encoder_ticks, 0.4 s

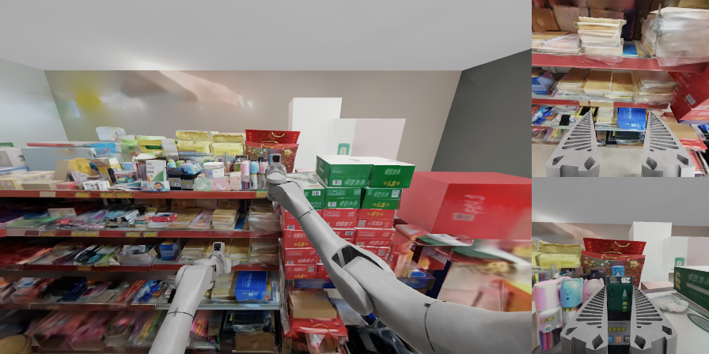R joints -25 3 -30 -84 22 -33 -40, 728 -35 153, 100 -6 1, -6 -100 0, 54. L joints 67 -1 -1 -101 -1 54 1, 535 229 -324, 77 0 -64, 2 -100 3, 118. Base. Camera -119 23 335, 96 0 -28, 0 -100 0
1762,2081,1711,1091,2301,1668,1592,54,2807,2037,2037,898,2036,2660,2058,118,0,0,2048

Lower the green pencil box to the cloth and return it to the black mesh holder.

1761,2081,1711,1091,2302,1668,1592,49,2807,2037,2037,898,2036,2660,2058,118,0,0,2048
